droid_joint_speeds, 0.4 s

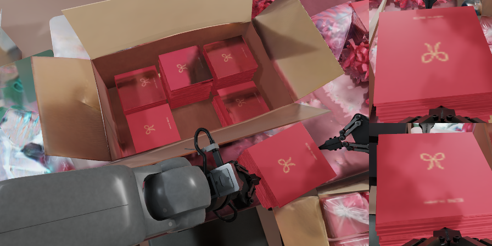R joints 47 -18 -80 124 39 -8 -76, 270 -215 323, 4 71 -70, 99 6 12, 0. L joints 119 47 -77 -140 -90 18 -2, 237 -57 315, 5 -71 -70, -100 -8 0, 0. Camera 188 154 910, 34 -13 -93, -24 -97 4

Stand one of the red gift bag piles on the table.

[-0.25, 0.23, -0.49, -0.30, -0.33, 0.45, 0.49, 1.00, 0.66, 0.50, 0.10, 0.42, 0.28, -0.17, -0.34, 1.00]
